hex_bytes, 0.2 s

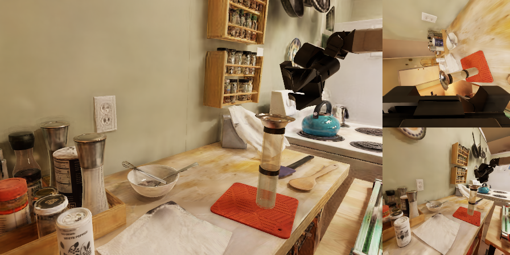R 284 58 602, -79 48 -38, 41 88 24, 53. Camera 336, 1 23 97, 100 -3 0

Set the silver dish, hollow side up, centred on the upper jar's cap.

7F480780D8097EC80A4C2
